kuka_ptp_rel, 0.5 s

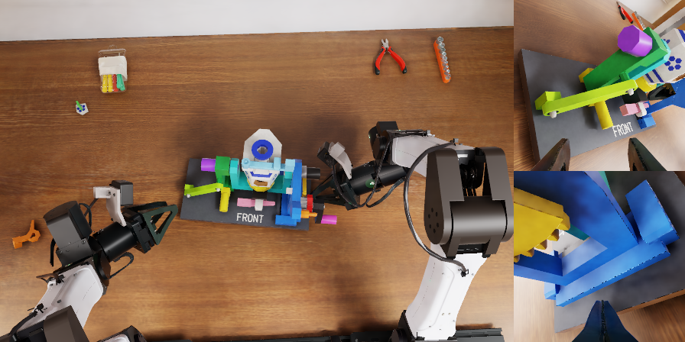R joints 0 123 67 -50 -57 -61, 309 -108 32, -14 85 -51, 72 -27 -64, 0. L joints 21 77 19 9 65 3, 274 194 101, 58 -74 -33, -40 -61 68, 38. Camera 33 35 906, 36 -2 -93, -4 -100 1

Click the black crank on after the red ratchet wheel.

R: PTP_REL {A1 -0.06, A2 -0.18, A3 -0.20, A4 0.13, A5 0.20, A6 -0.11}
L: GRIP(38.3)
